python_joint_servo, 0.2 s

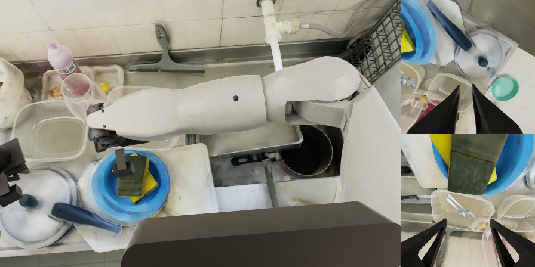R joints -72 -6 99 94 29 3 83, 428 211 170, 16 -2 -99, -9 100 -3, 86. L joints 55 95 -80 -118 -20 -39 65, 345 460 204, -12 -6 -99, -42 91 0, 24. Camera 155 38 1012, 30 -2 -95, -7 -100 0
right.servo_j([-1.258, -0.107, 1.720, 1.643, 0.508, 0.049, 1.441])
right.gripper.move(0.086)
left.servo_j([0.964, 1.653, -1.398, -2.055, -0.342, -0.687, 1.143])
left.gripper.move(0.024)

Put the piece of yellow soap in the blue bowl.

right.servo_j([-1.219, -0.161, 1.660, 1.615, 0.594, 0.202, 1.380])
